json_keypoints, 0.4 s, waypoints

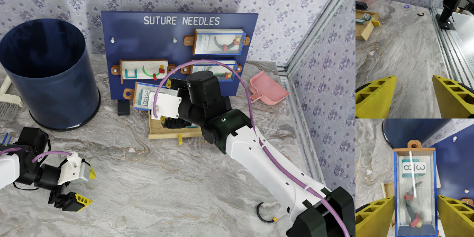R 429 -56 213, 64 47 -60, 73 -13 67, 70. L 226 147 84, -9 -81 -58, -99 -1 17, 65. Camera -1 2 841, 51 -11 -85, -4 -99 11
{"right": {"points": [351.8, -113.0, 284.6, 396.3, -49.9, 182.2, 461.9, -62.0, 243.1]}, "left": {"points": [237.1, 244.4, 153.9, 184.4, 146.6, 91.7, 268.4, 147.6, 77.3]}}

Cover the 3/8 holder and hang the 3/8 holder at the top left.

{"right": {"points": [417.3, -81.2, 302.7, 503.9, -22.7, 232.2, 530.3, -25.3, 304.7]}, "left": {"points": [192.1, 351.9, 181.6, 154.9, 262.9, 94.1, 237.1, 314.6, 65.2]}}
